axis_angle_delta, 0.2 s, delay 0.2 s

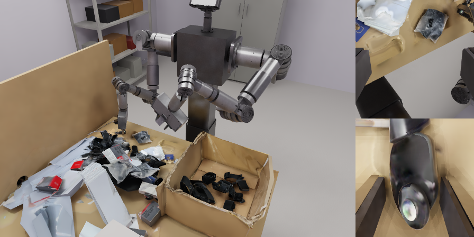R 347 -369 14, 6 -9 -99, -84 -54 0, 30. L 494 5 294, -26 -52 -82, -10 -83 55, 49. Camera 1281 507 957, -73 -39 -56, -47 88 0

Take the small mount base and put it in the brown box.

right position: 0.0 0.0 0.0; rotation: -0.64 -0.17 -0.75 0.1; gripper: 0.8
left gripper: 4.9
